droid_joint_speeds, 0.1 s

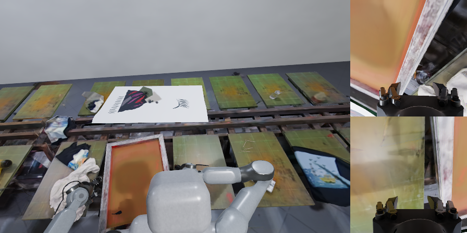R joints 25 40 -66 131 -42 -9 -80, 454 -85 103, 60 7 -80, 11 98 17, 64. L joints 140 -21 -98 -123 58 -25 36, 408 481 96, 64 5 -77, -42 86 -29, 68. Camera -114 -34 1176, 70 -3 -71, -7 -100 -3

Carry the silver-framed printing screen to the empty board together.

[-0.07, 0.87, -0.39, -0.47, -0.63, 0.02, -0.05, 0.28, 0.22, 0.24, 0.25, -0.06, 1.19, 0.20, -0.27, 0.24]
